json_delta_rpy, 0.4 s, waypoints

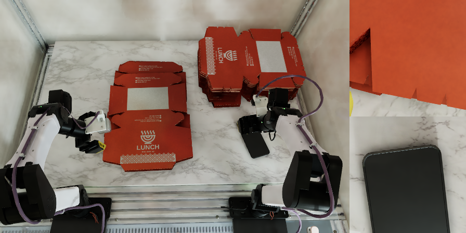R 293 -322 73, 35 7 -93, 16 -99 -2, 92. L 228 242 121, 14 -54 -83, -98 -19 -4, 74. Camera -136 0 967, 46 -1 -89, 0 -100 2

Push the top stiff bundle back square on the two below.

{"right": {"position": {"x": 8.2, "y": 35.4, "z": 36.2}, "rotation": {"roll": 11.7, "pitch": -0.1, "yaw": -28.6}, "grip": 1.00}, "left": {"position": {"x": -12.1, "y": -51.6, "z": -0.5}, "rotation": {"roll": 1.0, "pitch": 3.6, "yaw": 28.0}, "grip": 0.90}}
